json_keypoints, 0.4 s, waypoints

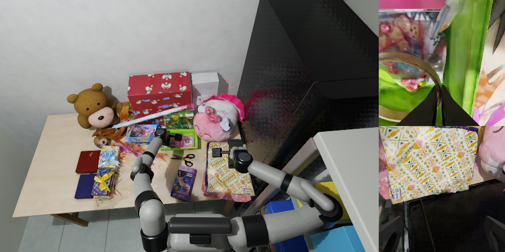R 363 -180 327, 31 -2 -95, 95 -2 31, 89. L 575 199 59, -1 1 -100, -100 1 1, 5. Camera -100 12 1296, 55 2 -83, 0 -100 -3
{"right": {"points": [325.3, -176.9, 441.4, 310.9, -178.7, 310.3, 414.7, -180.8, 344.5]}, "left": {"points": [575.8, 197.7, 179.0, 562.6, 199.1, 59.1, 587.3, 198.9, 59.0]}}

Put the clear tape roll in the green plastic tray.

{"right": {"points": [326.5, -178.6, 443.0, 312.1, -180.3, 312.0, 415.8, -182.6, 346.1]}, "left": {"points": [576.4, 196.1, 168.1, 567.6, 196.9, 48.0, 587.6, 196.8, 48.2]}}
